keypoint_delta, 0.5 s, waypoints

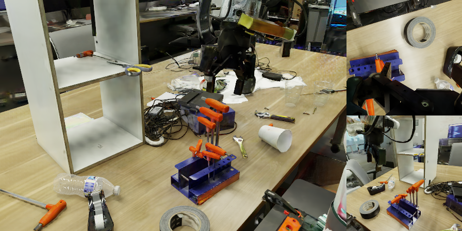R 122 279 670, -14 96 -26, -83 -26 -49, 83. Camera 634, 0 45 89, 100 0 0

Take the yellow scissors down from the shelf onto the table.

R452493543491498523516514520
